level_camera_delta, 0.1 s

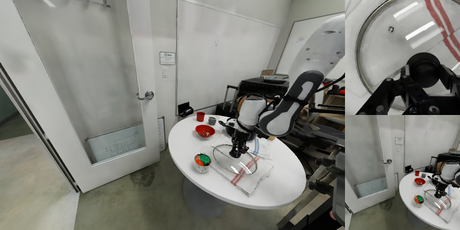R 389 502 498, -1 100 -3, -1 -3 -100, 45. Camera 577, 0 45 89, 100 -1 0

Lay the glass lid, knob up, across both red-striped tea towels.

R496510507504501499459
